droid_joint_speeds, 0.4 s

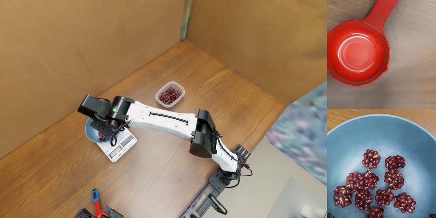R joints 32 129 126 -54 7 11, 501 31 179, 53 18 -83, 32 -95 0, 52. L joints -2 57 38 -51 -1 -17, 210 246 105, 33 1 -94, 26 -96 8, 89. Camera 152 25 766, 33 -33 -88, -68 -73 1

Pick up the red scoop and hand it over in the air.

[0.00, 0.00, 0.00, 0.00, 0.00, 0.00, 0.43, 0.02, 0.12, 0.08, -0.10, -0.03, 0.02, 0.00]
